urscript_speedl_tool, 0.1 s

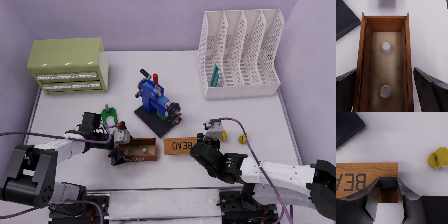R 156 879 377, -7 51 86, 100 3 7, 28. L -120 901 360, 90 43 4, 5 -1 -100, 83. Camera 952, 2 86 51, 100 -2 0

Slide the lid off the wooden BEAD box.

speedl(in_tool([-0.070, 0.007, 0.038, -0.05, -0.08, -0.08]), a=5) # right
rq_move(233) # right
speedl(in_tool([0.014, 0.002, -0.005, 0.03, 0.01, 0.04]), a=5) # left
rq_move(1) # left
